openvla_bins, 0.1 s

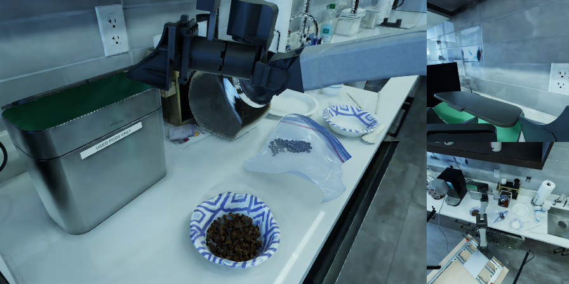R -128 -131 482, -98 -18 4, 13 -52 84, 74. Camera 395, 0 -84 -54

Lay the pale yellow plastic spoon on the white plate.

136 122 124 127 129 128 226
